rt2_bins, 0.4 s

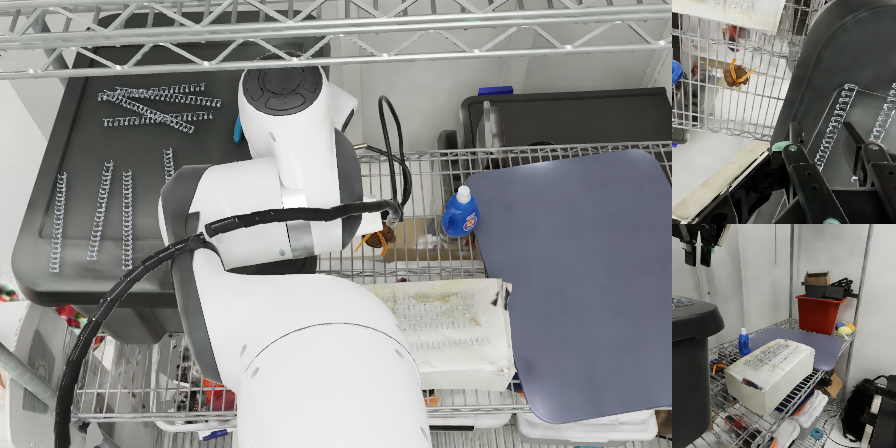R 673 105 377, 28 6 -96, -27 96 -2, 32. Camera 149 -4 1150, 54 7 -84, 4 -100 -6

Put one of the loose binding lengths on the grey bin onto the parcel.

0 138 149 128 128 127 117 162
